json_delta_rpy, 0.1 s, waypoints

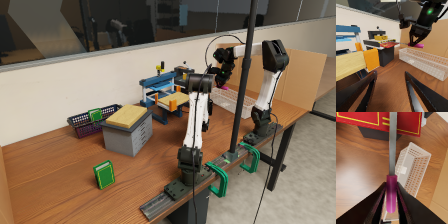R 341 -329 177, 35 -21 -91, 20 -93 30, 21. L 285 -110 149, 70 -72 -1, -72 -70 1, 58. Camera -414 679 646, 69 -55 -47, -62 -78 -1

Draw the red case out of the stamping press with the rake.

{"right": {"position": {"x": -12.4, "y": 0.4, "z": -1.8}, "rotation": {"roll": -0.6, "pitch": 0.1, "yaw": 0.0}, "grip": 0.00}, "left": {"position": {"x": -0.4, "y": -0.2, "z": 0.0}, "rotation": {"roll": -0.1, "pitch": 0.1, "yaw": -0.1}}}
